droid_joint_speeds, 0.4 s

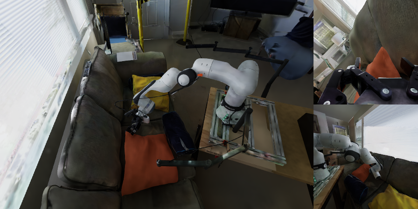R joints -6 92 26 -61 72 105 77, 610 364 418, -3 100 5, 69 5 -72, 84. Camera 225 790 1360, 24 -62 -75, -93 -36 0

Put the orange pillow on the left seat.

[0.01, -0.01, -0.03, 0.00, 0.02, -0.01, -0.01, 0.71]
